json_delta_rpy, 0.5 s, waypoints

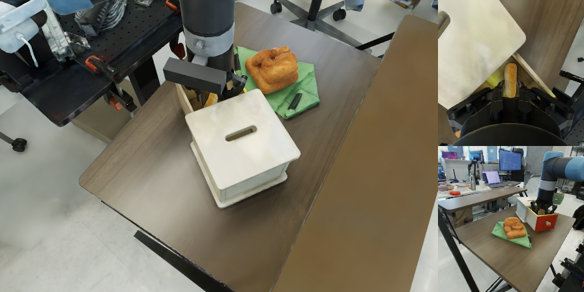R 579 -31 55, 0 0 -100, -92 -40 0, 30. Camera 826 -281 537, -30 34 -89, 75 67 0

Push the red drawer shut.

{"arm": {"position": {"x": -1.2, "y": 0.8, "z": 51.7}, "rotation": {"roll": 0.0, "pitch": 0.2, "yaw": 3.3}, "grip": 0.32}}
